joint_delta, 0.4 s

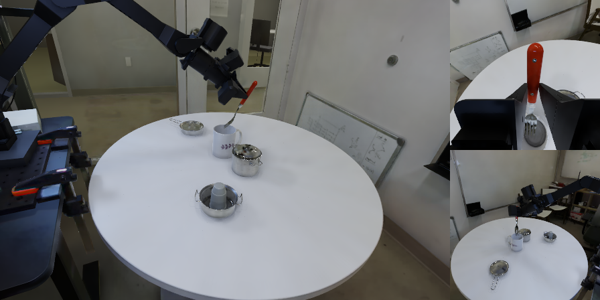R joints 6 134 100 -1 11 22, 635 28 234, 82 -12 -56, -27 -94 -20, 13. Camera 313 -634 465, 33 79 -51, 94 -34 7

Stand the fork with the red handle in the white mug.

R503512473538503503487
